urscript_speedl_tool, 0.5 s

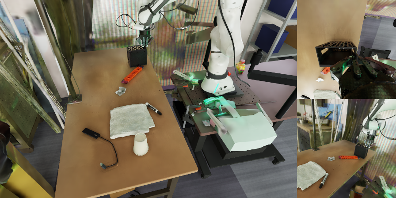R -27 645 1240, -1 100 0, 94 1 33, 7. Camera 764, 0 69 73, 100 0 0

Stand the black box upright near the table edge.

speedl(in_tool([0.001, 0.001, 0.000, 0.00, 0.00, 0.00]), a=5)
rq_move(243)
